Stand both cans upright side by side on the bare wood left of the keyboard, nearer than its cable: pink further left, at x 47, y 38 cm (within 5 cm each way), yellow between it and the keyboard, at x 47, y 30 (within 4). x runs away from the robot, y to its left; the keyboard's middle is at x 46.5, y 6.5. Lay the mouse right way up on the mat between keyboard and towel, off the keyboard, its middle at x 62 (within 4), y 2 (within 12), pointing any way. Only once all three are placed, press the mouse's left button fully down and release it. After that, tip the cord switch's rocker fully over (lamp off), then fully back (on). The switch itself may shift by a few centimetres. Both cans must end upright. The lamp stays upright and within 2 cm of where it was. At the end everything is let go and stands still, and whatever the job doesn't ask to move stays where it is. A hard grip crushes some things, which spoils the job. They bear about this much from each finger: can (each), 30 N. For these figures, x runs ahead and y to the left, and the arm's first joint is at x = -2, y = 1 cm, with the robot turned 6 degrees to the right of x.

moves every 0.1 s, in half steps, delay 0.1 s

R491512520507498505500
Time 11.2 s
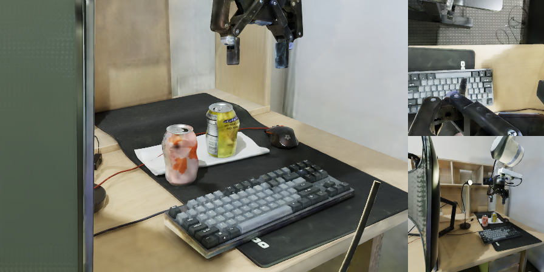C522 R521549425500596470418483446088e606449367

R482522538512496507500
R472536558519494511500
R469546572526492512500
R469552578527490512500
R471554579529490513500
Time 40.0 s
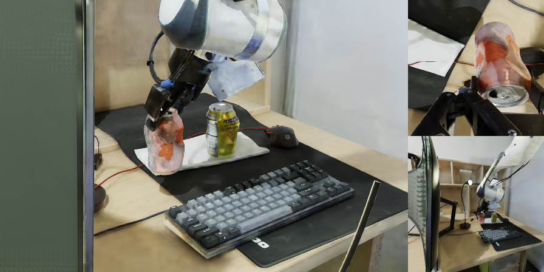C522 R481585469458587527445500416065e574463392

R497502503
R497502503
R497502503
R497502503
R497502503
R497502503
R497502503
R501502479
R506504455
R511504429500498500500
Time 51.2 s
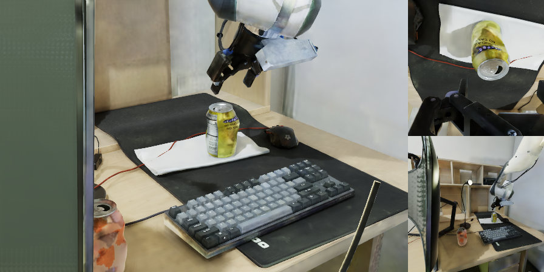C522 R515582512470587539421500439088e574468401

R485552529
R481562535
R482550532
R482546532
R481538529
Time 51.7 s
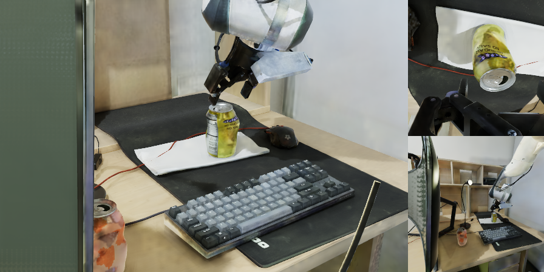C522 R513591516471588538420499440088e571472406

R481530527506502502500
R483528524506504502500
R485524522506504500500
R486520520506502500500
R487518519506502500500
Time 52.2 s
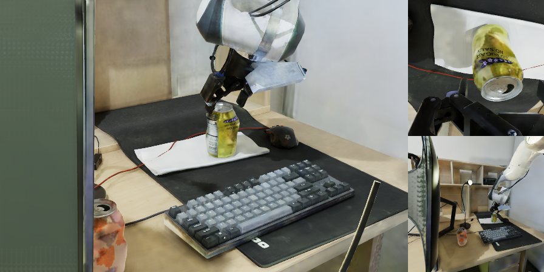C522 R511596518471588538420499440088e568477409

R489516517506504502500
R491516518506504502500
R491516518506504502500
R492512516506502502500
R493508512506502502500
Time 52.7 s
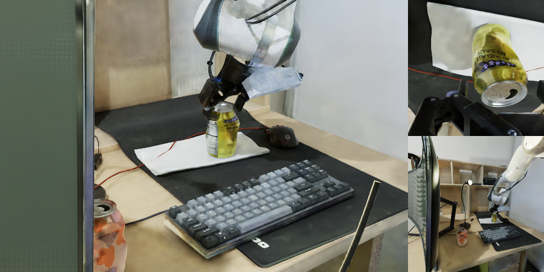C522 R510599520471588538420499440088e567479411

R494504511506502500500
R495500509506502500500
R495498507506502500500
R497500508506502500500
R496502505
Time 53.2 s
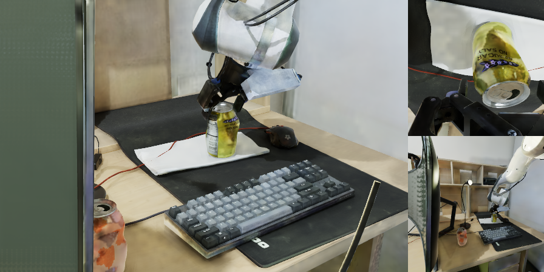C522 R510599521471587539420500440088e567480412

R499502504
hold
hold
hold
hold
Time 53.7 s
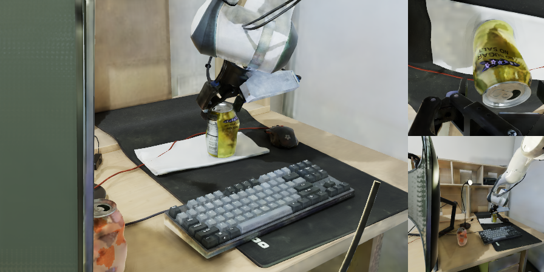C522 R509600521471587541419501441088e567481412

hold
hold
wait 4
R501500498500500500478
R501500498500500500478
R501500498500500500481
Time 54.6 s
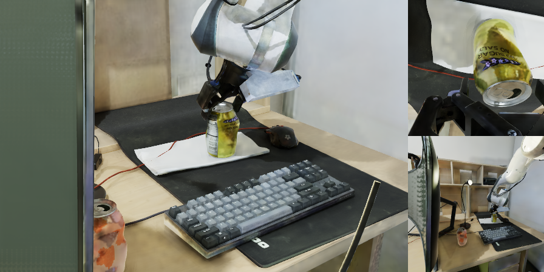C522 R509599522471587541419501441075e567481412

R501500498500500500491
hold
hold
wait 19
R501480496
R502458494
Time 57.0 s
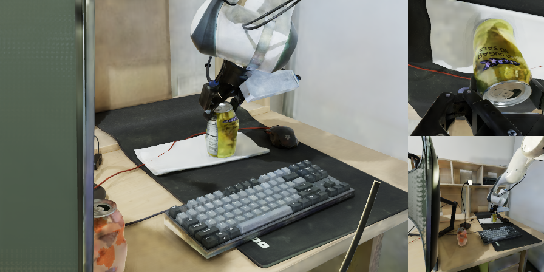C522 R509599521471587541419501441067e567480411

R499432487
R495410479
R494414470
R493426466
R498452471
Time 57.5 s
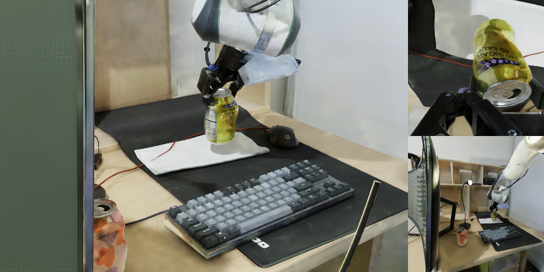C522 R508588520471586543419502441066e568476407

R503474480
R504488489
R503492492
R500492494
R498490495
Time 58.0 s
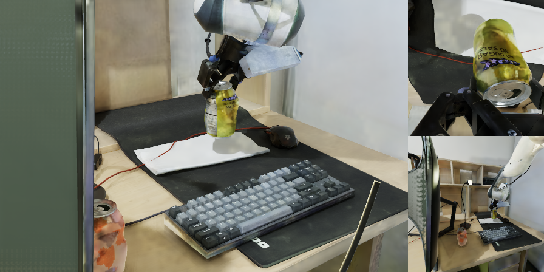C522 R509586518471586542419501441066e570472404

R495490496
R496490499
R496494500
hold
hold
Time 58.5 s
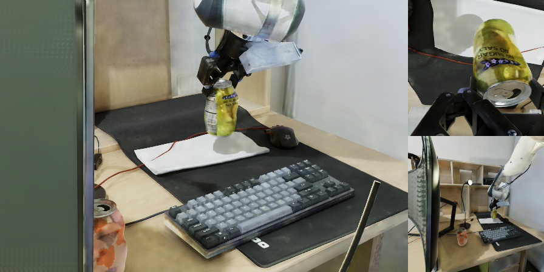C522 R508584517471587540419500441066e570472403

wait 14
R497502480
R493502455500496500500
R491502426500492500500
R493500404500490500500
R498492390502490501500
R503484382504488501500
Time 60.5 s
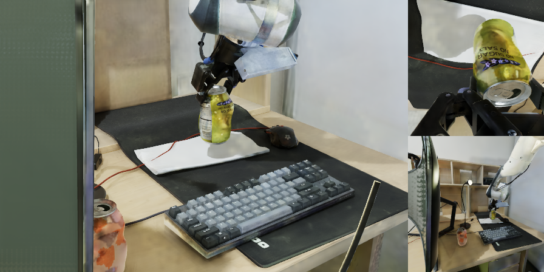C522 R504587509470587538422500438066e570470401

R506480379504488501500
R509480378502488501500
R511480378502488501500
R513480379504486501500
R512482381504488501500
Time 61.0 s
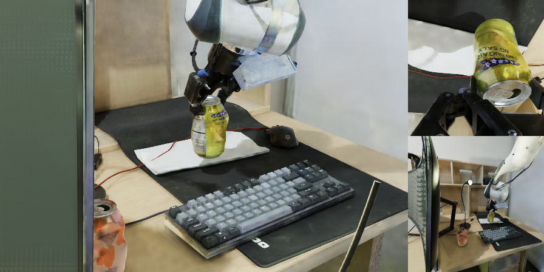C522 R501587490467587536426500433066e573465394

R514482381504488501500
R513482383504488501500
R512482385504488501500
R507482388504486501500
R504482391504486501500
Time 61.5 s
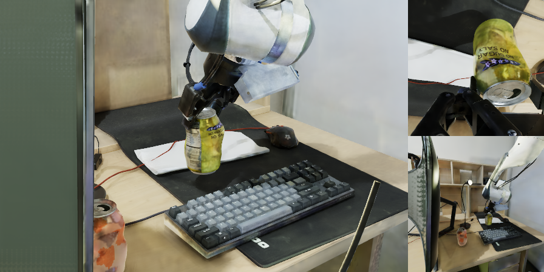C522 R498587472465588533431500427066e576461388

R494482394503484503500
R489482396503484503500
R485482401504482501500
R486482405506480502500
R485482407506480502500
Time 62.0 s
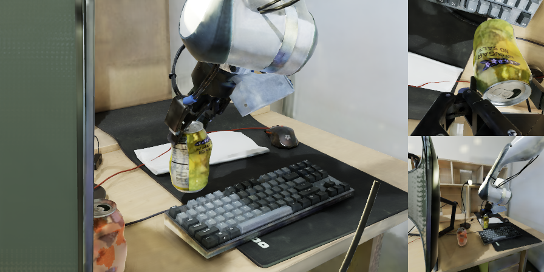C522 R491587454461588528439498421066e578458383

R483482408506480500500
R486482412506480500500
R483482413506480500500
R483484413506480502500
R482486415506480502500
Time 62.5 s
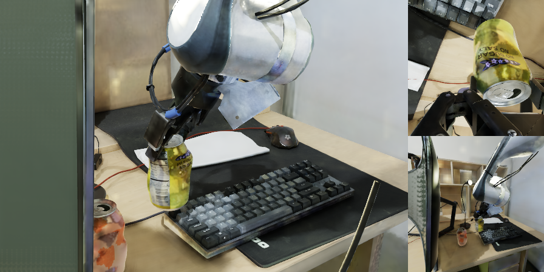C522 R484587438458587524449498414066e578458379

R489502426506482502500
R495514438506484500500
R507532462506488500500
R513544483506492500500
R516550497506494500500
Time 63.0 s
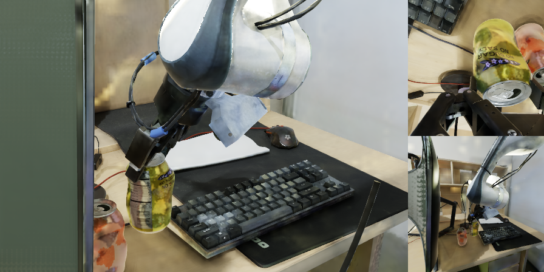C522 R478589424454587518459497409066e577458380

R517542506507496498500
R514534507507496498500
R509524505508496501500
R505518504508496503500
R504516506508494503500
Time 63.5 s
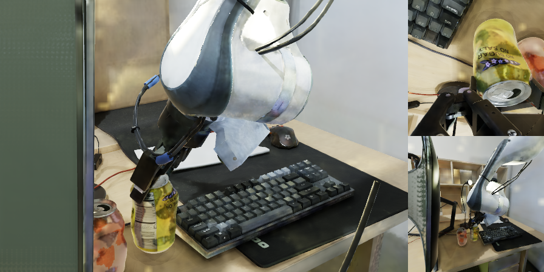C522 R479597423455587518459497409066e574461386

R506518507506496500500
R508512507506496500500
R506510507508498501500
R504508508508496501500
R504504508508498503500
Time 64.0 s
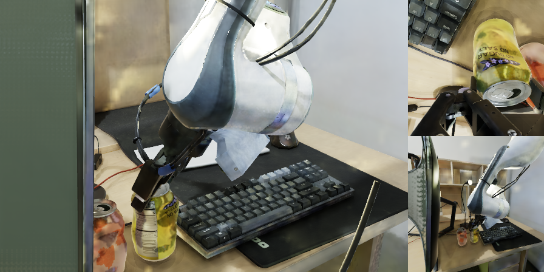C522 R480600423455588518460498409066e572463389

R502500507506496502500
R502498507506498502500
R504496508506498502500
R504496506506498500500
R504498506
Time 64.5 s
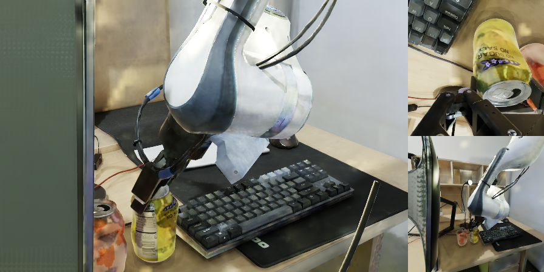C522 R479600423454587518460498408066e572464390

R505498504
R506500502
R506500500
R506500500
R507500498
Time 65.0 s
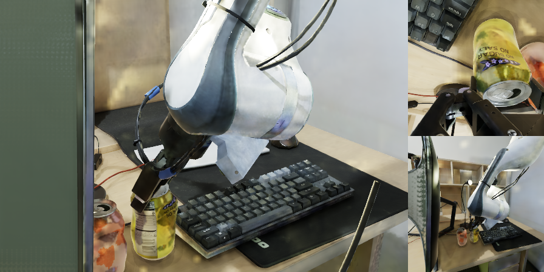C522 R479600424454587519461500408066e572464390

R507500498
R504500500
R504498500
hold
R502496501
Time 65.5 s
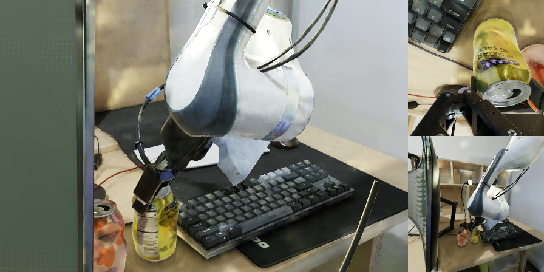C522 R480600424454587520461500408066e572464390

R502496501
R502496501
R500496500
R500496500
R500496500
R500496500
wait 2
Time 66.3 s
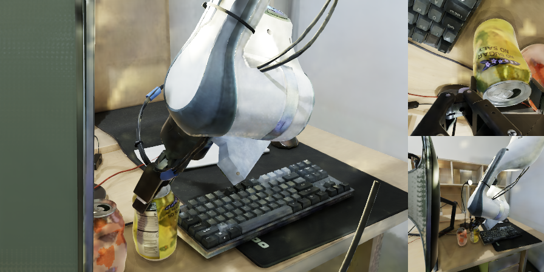C522 R480600424454587520461501408066e572464390

hold
hold
hold
R503502499500500500515
R501500498500500500515
R501500498500500500514
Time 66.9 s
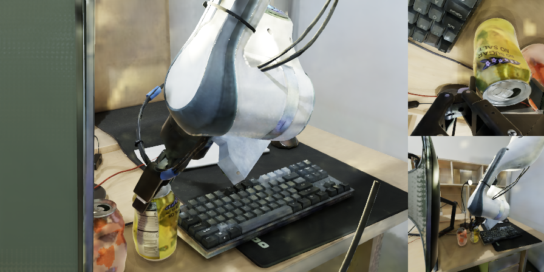C522 R480600424454587520461501408078e572464390

hold
hold
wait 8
R513476494
R525450490
R540432491497502501500
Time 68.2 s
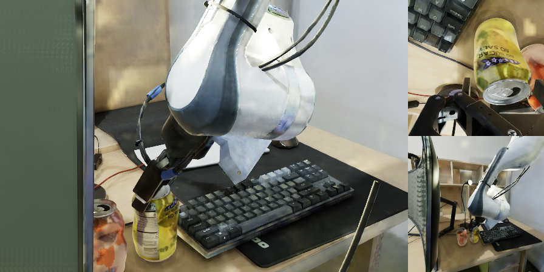C522 R481598424454586521461501408082e574462388

R550420491
R557428508494506498506
R562442527493510495506
R561464548491516495505
R556480563489520494500
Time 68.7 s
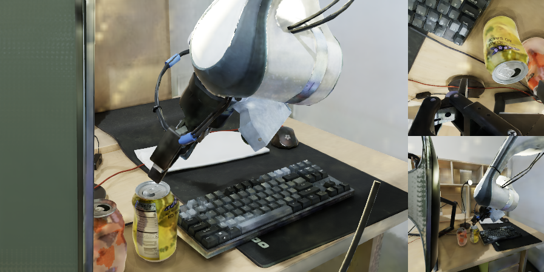C522 R489587427455587522457501410088e584456381

R552492574489520494500
R548498577490520492500
R545502576490520492500
R543502575489520494500
R540502577489520494500
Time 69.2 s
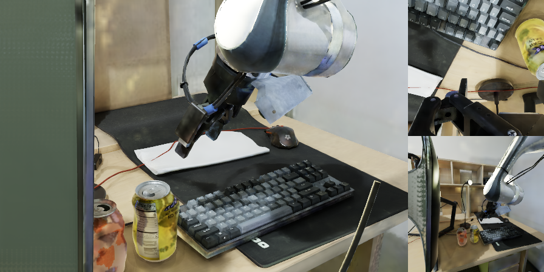C522 R500586443461589524445498416088e589454380

R535500579489520494500
R533500585489520494500
R532504586489520494500
R533510589489518494500
R533518591490518492500
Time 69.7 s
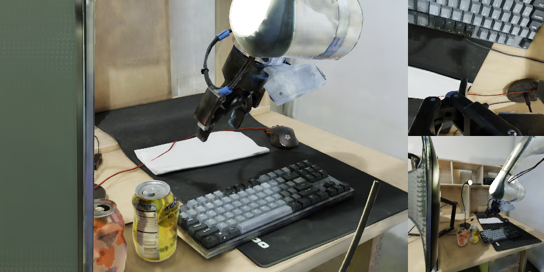C522 R508585456466591524434496425088e590454383

R533526595490520492500
R532532597490520492500
R532538599491520490500
R533540602491520490500
R532540603491520490500
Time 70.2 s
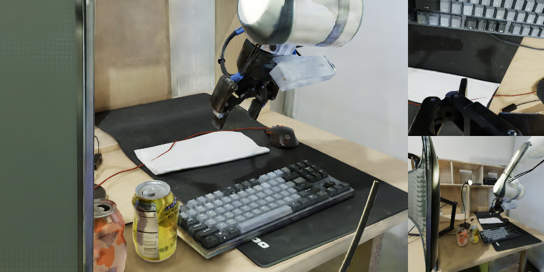C522 R516586470471593524426495433088e590455387

R534540604491520490500
R534540604491520490500
R536540605491520490500
R536542605491520490500
R538542606491520490500
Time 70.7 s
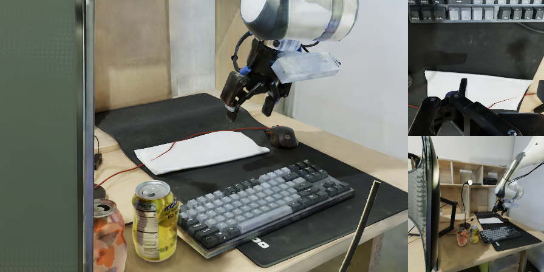C522 R524589487478595523417494444088e587459395

R540542606491520490500
R540542606491520490500
R542544607491520490500
R542544607491520488500
R542546607491520488500
